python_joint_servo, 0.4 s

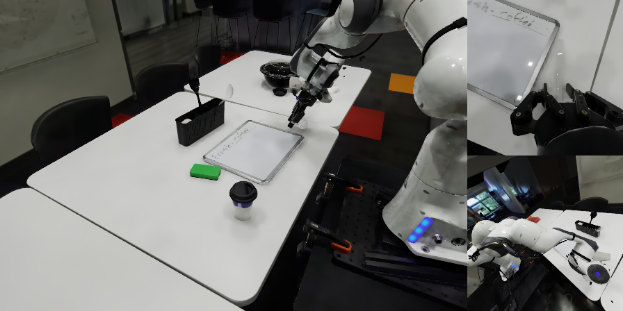R joints -53 65 -4 -80 47 143 70, 453 -553 25, 40 13 -91, 27 -96 -2, 52. Camera 182 573 663, 36 -73 -59, -90 -44 -1
arm.servo_j([-0.923, 1.127, -0.066, -1.395, 0.822, 2.489, 1.221])
arm.gripper.move(0.052)

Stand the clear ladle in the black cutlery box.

arm.servo_j([-0.929, 1.164, -0.055, -1.351, 0.825, 2.510, 1.219])
